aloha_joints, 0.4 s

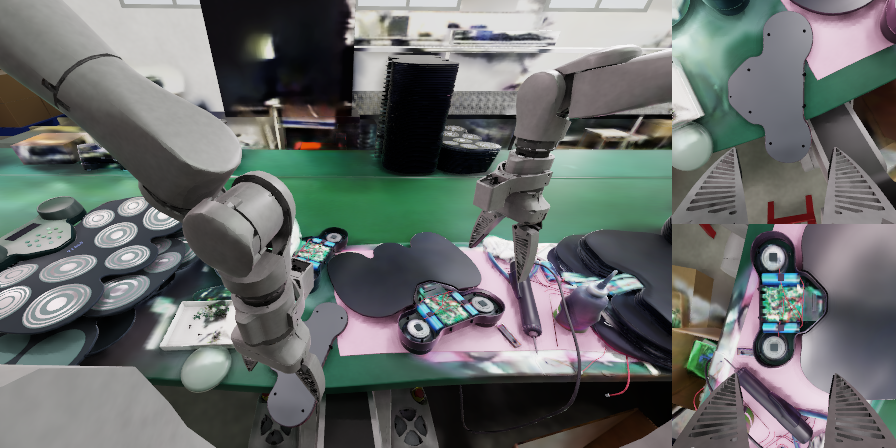R joints 40 -60 -136 -102 17 -11 77, 210 -330 140, -10 -3 -99, 93 35 -10, 119. L joints -48 33 145 -151 -167 4 47, -18 110 78, 3 0 -100, -36 -93 -1, 119. Base. Camera -234 26 558, 81 0 -59, 0 -100 1
[-0.831, 0.580, 2.534, -2.642, -2.918, 0.077, 0.825, 0.99, 0.693, -1.049, -2.381, -1.775, 0.304, -0.198, 1.345, 0.99, 0.000, 0.000, 0.000]

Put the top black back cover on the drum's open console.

[-0.738, 0.531, 2.566, -2.617, -2.846, -0.003, 0.809, 0.92, 0.693, -1.048, -2.382, -1.775, 0.303, -0.197, 1.345, 0.99, 0.000, 0.000, 0.000]
